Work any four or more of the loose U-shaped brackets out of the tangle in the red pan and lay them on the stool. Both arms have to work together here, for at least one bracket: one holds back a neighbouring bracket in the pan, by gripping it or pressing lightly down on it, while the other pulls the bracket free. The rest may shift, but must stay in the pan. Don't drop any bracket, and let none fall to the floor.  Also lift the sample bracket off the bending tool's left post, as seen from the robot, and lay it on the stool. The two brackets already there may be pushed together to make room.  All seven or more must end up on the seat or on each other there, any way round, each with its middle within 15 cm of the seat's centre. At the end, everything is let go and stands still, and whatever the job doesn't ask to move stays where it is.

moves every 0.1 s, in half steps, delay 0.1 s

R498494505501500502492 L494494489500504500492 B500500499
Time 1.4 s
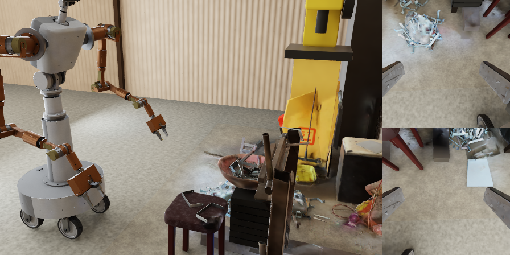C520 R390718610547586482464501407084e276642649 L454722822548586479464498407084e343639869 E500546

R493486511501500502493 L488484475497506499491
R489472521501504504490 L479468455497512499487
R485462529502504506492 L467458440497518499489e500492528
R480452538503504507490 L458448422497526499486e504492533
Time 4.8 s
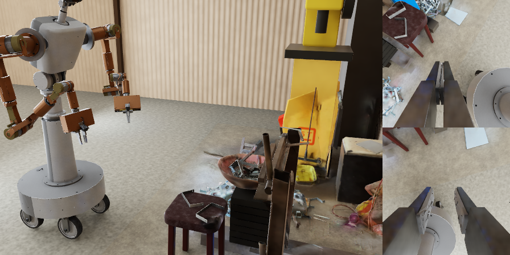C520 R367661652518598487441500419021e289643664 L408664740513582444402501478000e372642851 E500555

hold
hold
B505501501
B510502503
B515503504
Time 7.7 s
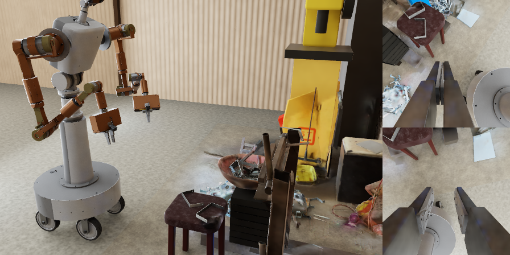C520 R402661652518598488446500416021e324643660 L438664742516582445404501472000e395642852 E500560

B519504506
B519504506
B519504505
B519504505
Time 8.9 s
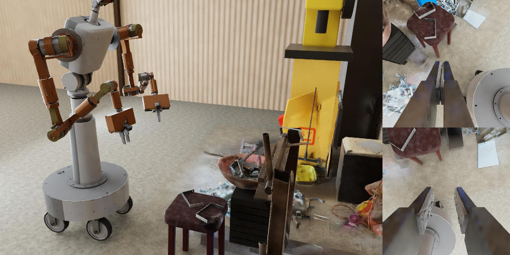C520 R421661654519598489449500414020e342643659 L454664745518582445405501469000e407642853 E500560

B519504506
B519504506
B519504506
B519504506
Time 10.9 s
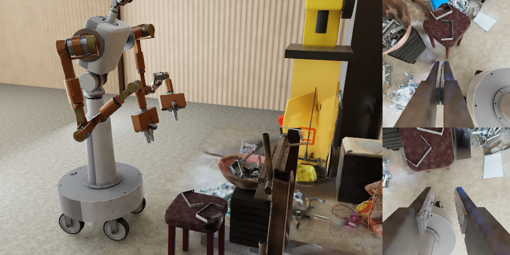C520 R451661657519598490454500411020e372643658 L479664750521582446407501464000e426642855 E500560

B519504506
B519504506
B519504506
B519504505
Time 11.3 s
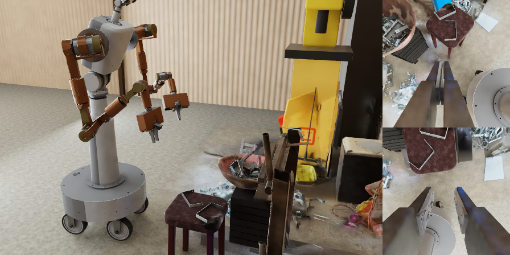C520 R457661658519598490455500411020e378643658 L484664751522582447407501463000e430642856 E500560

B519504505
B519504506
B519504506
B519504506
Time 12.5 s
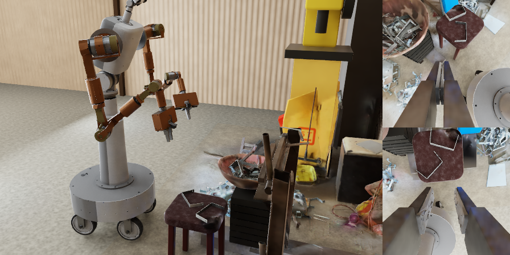C520 R475661661520598491458500409020e396643658 L499664755524582447408501460000e442642858 E500560

B520504506
B520504505
B520504505
B519504506
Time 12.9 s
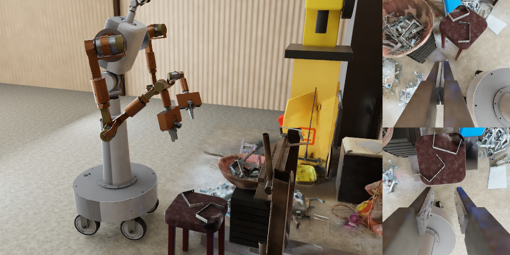C520 R481661662520598491459500409020e402643659 L504664757524582448409501459000e446642859 E500560

B519504506
B519504506
B519504506
B519504506
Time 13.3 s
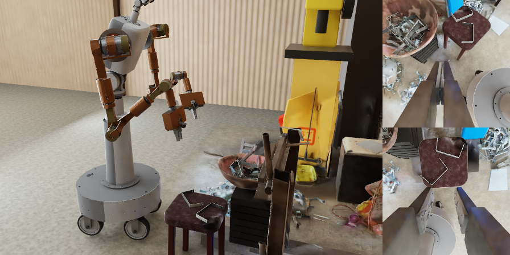C520 R487661664520598491460500409020e408643659 L509664758525582448409501458000e449642860 E500560

B519504506
B519504505
B519504505
B519504506
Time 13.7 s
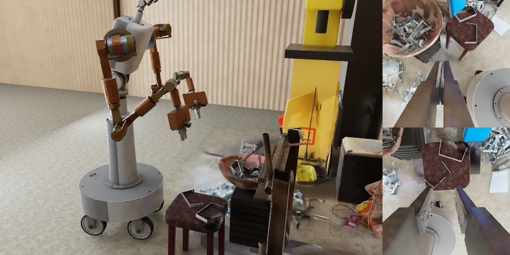C520 R493661665520598491461500408020e414643660 L514664760525582448410501457000e453642861 E500560

B519504506
B519504506
B519504506
B519504506
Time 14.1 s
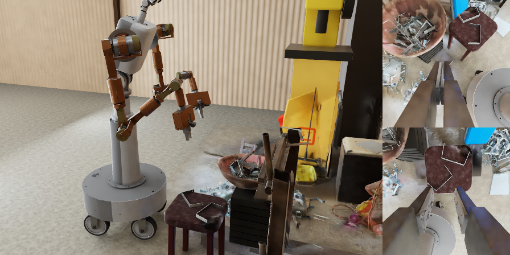C520 R499661666520598492462500408020e420643660 L518664761526582448410501456000e457642862 E500560

B519504505
B519504505
B519504506
B519504506
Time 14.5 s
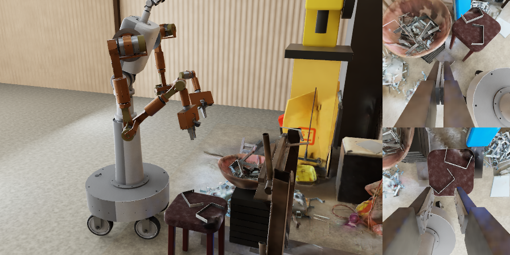C520 R505661668520598492463500407020e426643661 L523664763526582449411501455000e461642863 E500560

B520504506
B520504506
B520504506
B519504506
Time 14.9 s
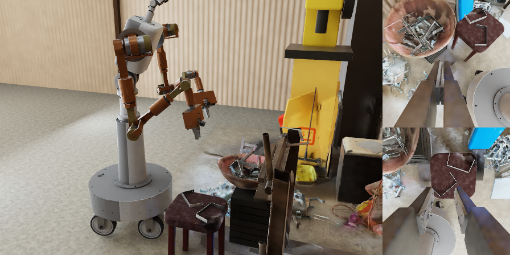C520 R511661669520598492464500407020e432643662 L528664765527582449411501454000e465642864 E500560

B519504505
B519504505
B519504506
B519504506
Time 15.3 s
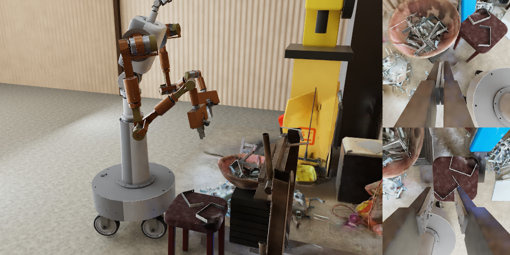C520 R517661671520598492465500406020e438643662 L533664767527582449412501453000e468642865 E500560

B519504506
B519504506
B519504506
B519504505
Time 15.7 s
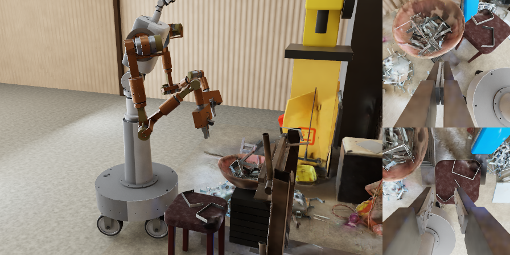C520 R522661673520598492466500406020e444643663 L538664769528582450412501452000e472642866 E500560

B519504505
B519504506
B520504506
B520504506
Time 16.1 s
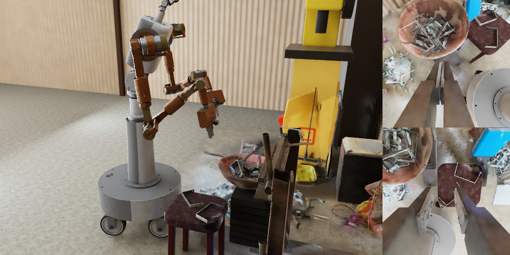C520 R528661674521598493467500406020e450643664 L543664770529582450413501451000e476642867 E500560

B520504506
B519504506
B519504506
B519504505
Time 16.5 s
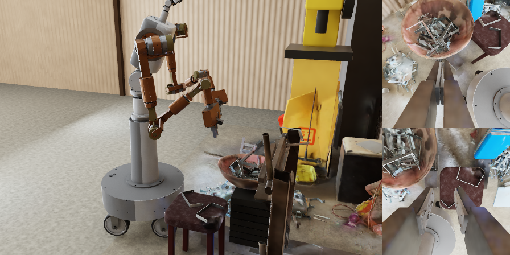C520 R534661676521598493468500405020e456643665 L548664772529582450413501450000e480642868 E500560

B519504506
B519504506
B519504506
B519504506
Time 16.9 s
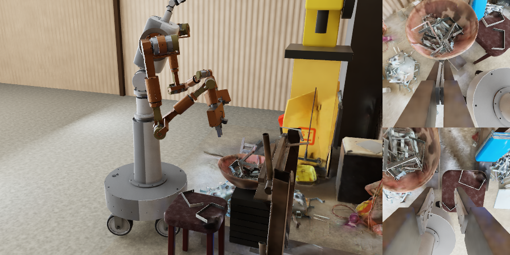C520 R540661678521598493469500405020e462643666 L552664774530582451414501449000e483642870 E500560

B519504505
B519503505
B519503506
B519503506
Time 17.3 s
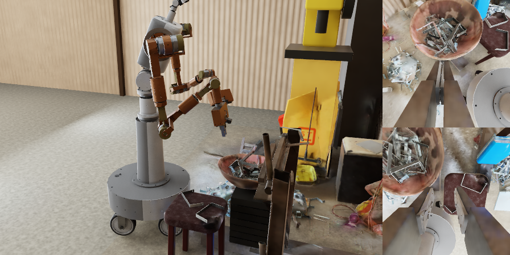C520 R546661680521598493470500405020e468643667 L557664776530582451414501448000e487642871 E500560

B520504506
B520504506
B520504505
B519504506
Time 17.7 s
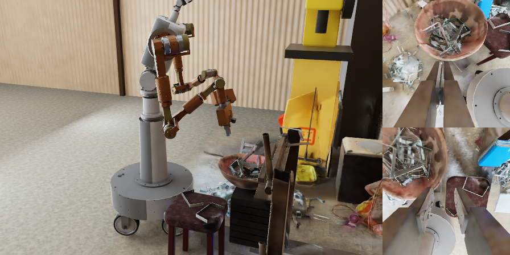C520 R552661682521598494471500404020e474643668 L562664778531582451415501447000e491642872 E500560

B519504506
B519504506
B519504506
B519504506
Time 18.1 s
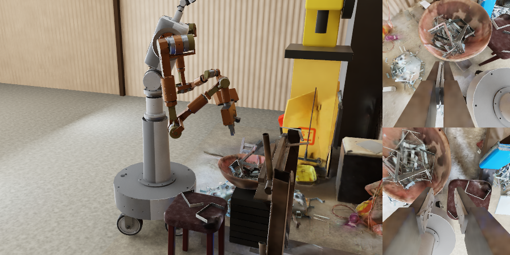C520 R557661684521598494472500404020e480643669 L567664781531582452416501446000e495642873 E500560

B519504505
B519504505
B519504506
B520504506
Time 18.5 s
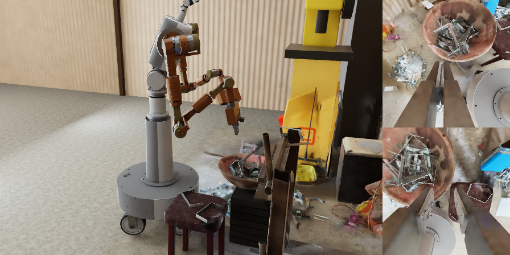C520 R563661686521598494473500404020e486643671 L571664783532582452416501446000e498642875 E500560

B520504506
B515503504
B510502502
hold
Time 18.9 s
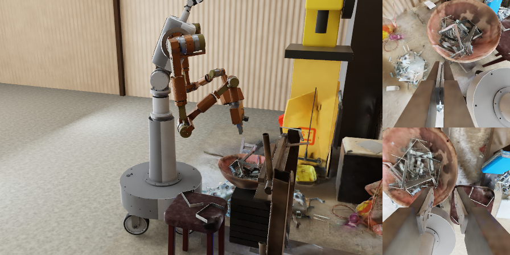C520 R569661688521598494474500403020e491643672 L576664785532582452417501445000e502642876 E500560

hold
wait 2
L498504490e502500498
L494516468498502504500e510500488
L488532440498502508500e520500476
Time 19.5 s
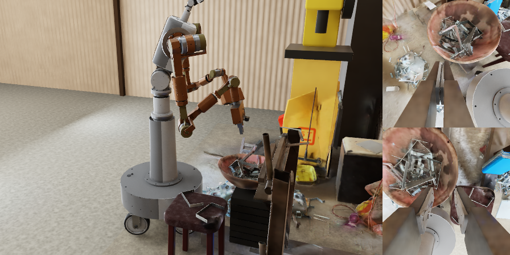C520 R569661688521598494474500403020e492643672 L576664784532582452417500445000e503642875 E500560

L480546412498502510500e530498462
L475558392500502510500e538496452
L469570382502502512500e546492444
L465578380502502512500e550488438
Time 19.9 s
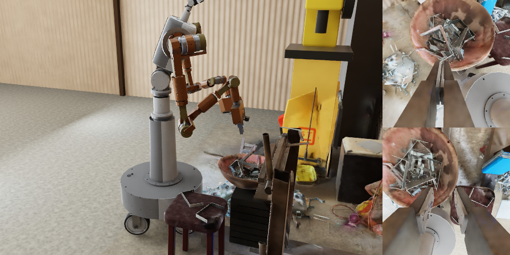C520 R569661688521598494474500403020e492643672 L571676765525584451416493445000e510641868 E500560

L465584384504500510500e550484434
L469588394508500506500e550480428
L477588410508498504500e550476428
L490586426508496502500e548472430
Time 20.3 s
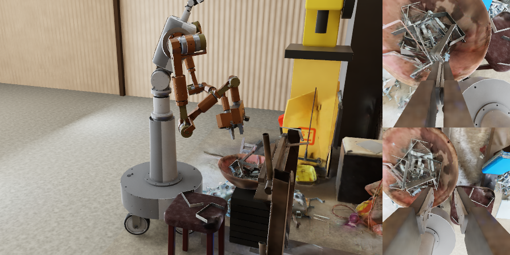C520 R569661688521598494474500403020e492643672 L564695742520587455418490444000e520638854 E500560

L504582444510494498500e544470430
L518572458510492494500e538468434
L530560472508492492500e532470442
L540546482506492492500e526472450
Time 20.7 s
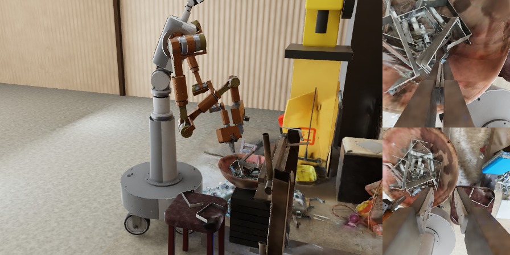C520 R569661688521598494474500403020e492643672 L566712731523589462421495439000e528632841 E500560

L540532488506492492500e520476458
L534520492504494494500e516480468
L522510494e510488482
L510502498e504496494
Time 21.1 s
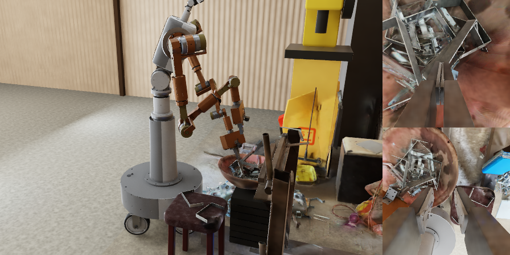C520 R569661688521598494474500403020e492643672 L573718730529589466424501435000e532628833 E500560

hold
hold
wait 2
L498504500
L498506500
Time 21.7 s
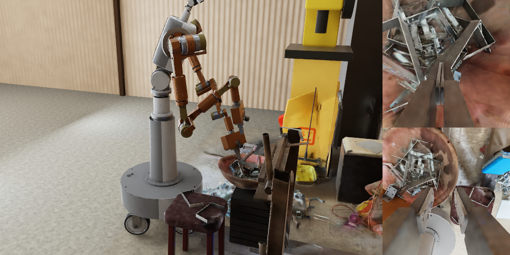C520 R569661688521598494474500403020e492643672 L574718730529589467424501435000e533627832 E500560

L498506500
L498506500
L498506500e520490498
L498504500e526488498
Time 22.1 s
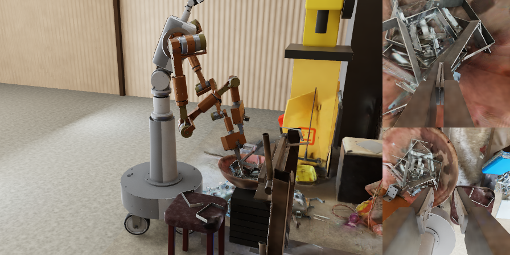C520 R569661688521598494474500403020e492643672 L573719729529589466424500435000e533627832 E500560

L502502500
L502506500
L500506500
L498506500e514492496
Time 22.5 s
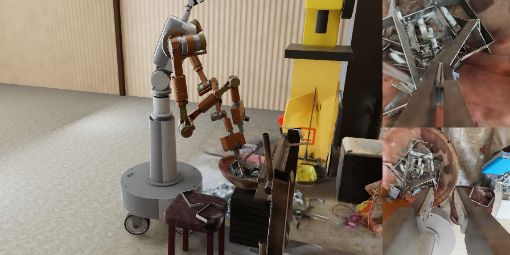C520 R569661688521598494474500403020e492643672 L574720729530589466424501435000e536625831 E500560

L498506500e518490496
L500502498
L500504500
L500506500
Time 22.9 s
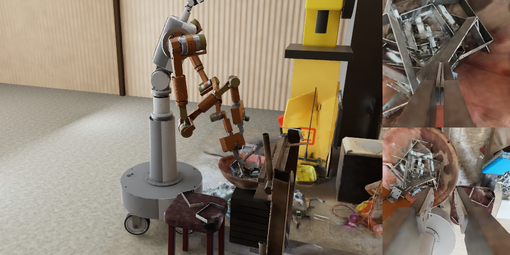C520 R569661688521598494474500403020e492643672 L572721728529589466424500436000e537624831 E500560

L500506500
L500506500e514490494
L500506500e518488494
L502506500
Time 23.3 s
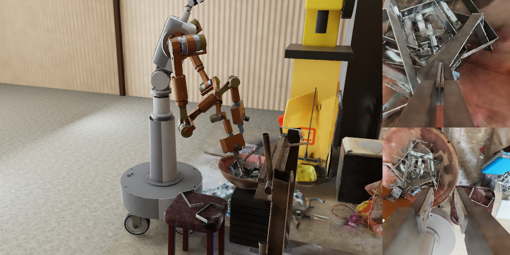C520 R569661688521598494474500403020e492643672 L573722729529589466424501435000e538624830 E500560

L500506500
L500506500
L500506500
L500506500
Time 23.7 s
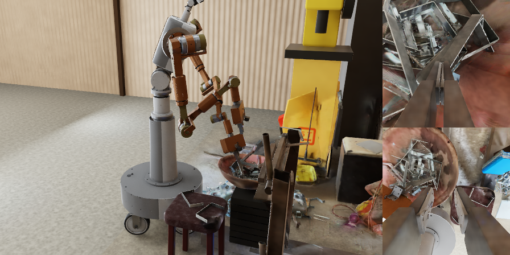C520 R569661688521598494474500403020e492643672 L573723728530589466424501435000e539623830 E500560

L498506500e512490492
L500500500
L500500500
L496504500
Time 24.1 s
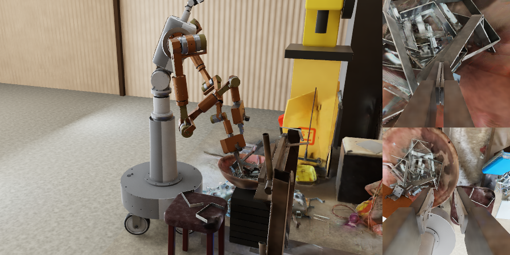C520 R570661689521598494474500403020e493643672 L574723728530589466424501435000e540622829 E500560

L498502500
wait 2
R504506500500502502500e502500502
R518522498500504502500e504500506
R534544496500506504500e506498512
R546566492500510506500e508498518
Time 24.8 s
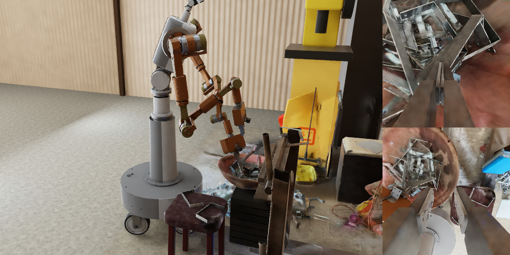C520 R572664688519598494473499404020e493643673 L574723728530589466424501435000e540622829 E500560

R550586495500512506500e508498522
R548604494500512508500e508496524
R542620496500512508500e510496526
R534628500502512508500e512496528
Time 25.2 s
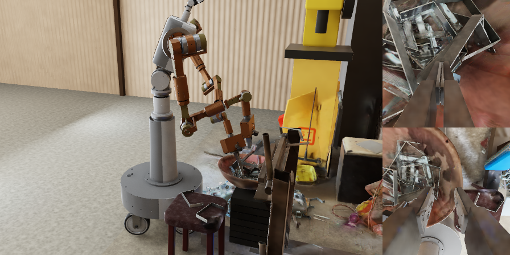C520 R582684687514599492465497406020e495642677 L574723728530589466424501435000e540622829 E500560

R520632504502510510500e512494528
R508630510502508510500e514494528
R496620518502506510500e512494526
R486608522502504508500e510494522
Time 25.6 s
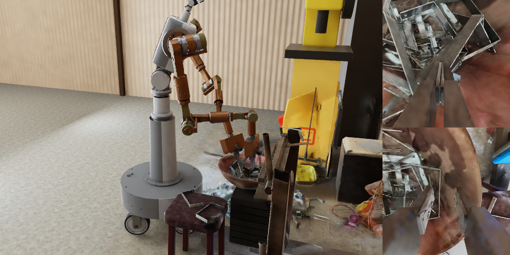C520 R586711688506599492459495409020e498641683 L574723728530589466424501435000e540622829 E500560

R484588524502502506500e508496518
R484566520502502506500e506496514
R488538512e504498508
R496514504e500500504
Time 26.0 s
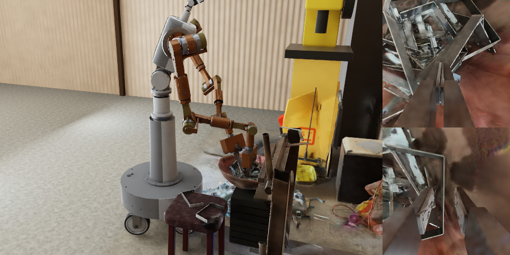C520 R583728692502600493458495409020e499640686 L574723728530589466424501435000e540622829 E500560

hold
hold
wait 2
R500506500
R500510500
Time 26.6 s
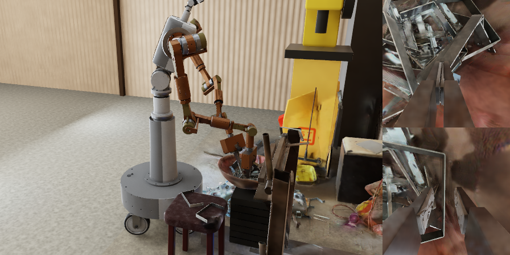C520 R583729692502600493458495410020e499640686 L574723728530589466424501435000e540622829 E500560

R500520498e504508470
R502526498500500498500e504508464
R502518494
R502516496
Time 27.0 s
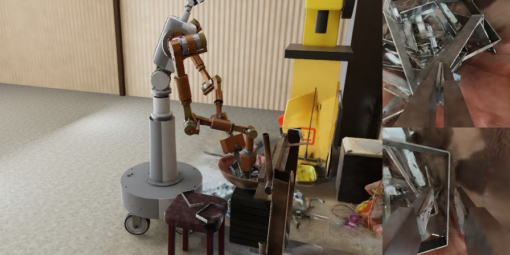C520 R583733693502600494458495410020e501641683 L574723728530589466424501435000e540622829 E500560

R500524498500502498500
R500518498e504506474
R500520498e508506468
R502526494498500498500
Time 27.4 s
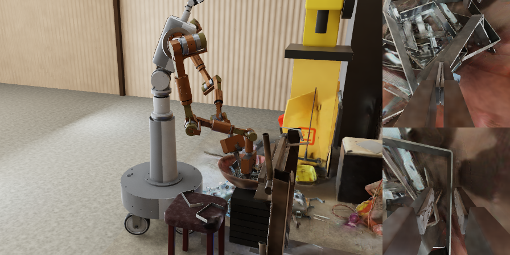C520 R583737694504600494457496410020e501641680 L574723728530589466424501435000e540622829 E500560

R502518498
R500510500
R500512498
R500508498500502500479e504502484
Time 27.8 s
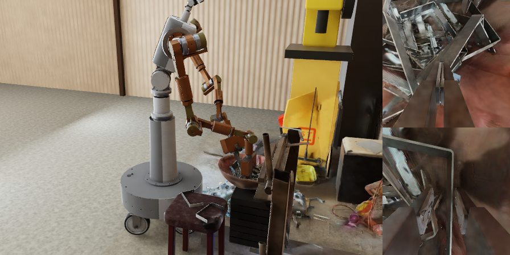C520 R584740693505600493457496410020e502642678 L574723728530589466424501435000e540622829 E500560

R500502498500502500479e502502484
hold
hold
hold
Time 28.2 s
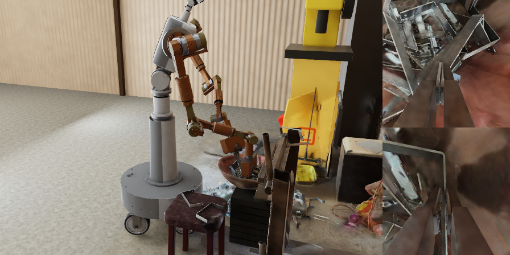C520 R584741692504600493456496410004e503642676 L574723728530589466424501435000e540622829 E500560

R500494500
R500486500
R500468500
R498452500
R496432498e482504482
